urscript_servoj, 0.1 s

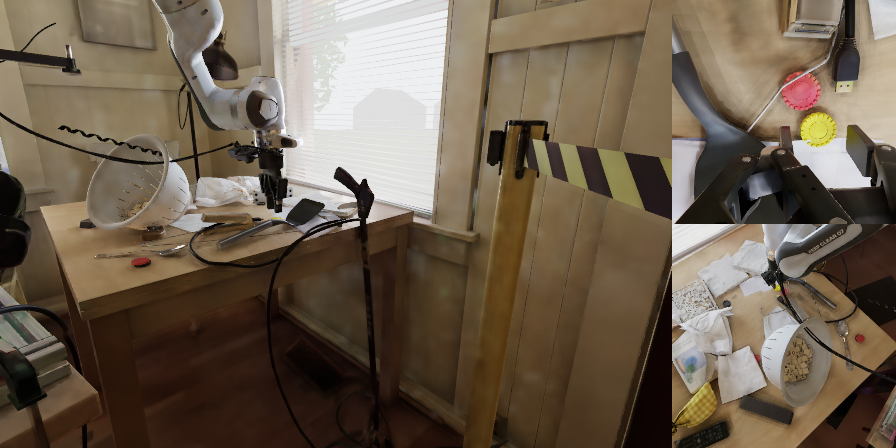R joints -12 46 16 -95 -19 140 33, 684 22 42, 1 0 -100, 33 94 0, 47. Camera -25 -707 283, 78 56 -28, 58 -81 0
servoj([-0.2162, 0.8109, 0.2758, -1.6527, -0.3268, 2.4405, 0.5681])
rq_move(121)

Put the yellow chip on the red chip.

servoj([-0.2009, 0.8164, 0.2688, -1.6405, -0.3202, 2.4224, 0.5736])
rq_move(122)
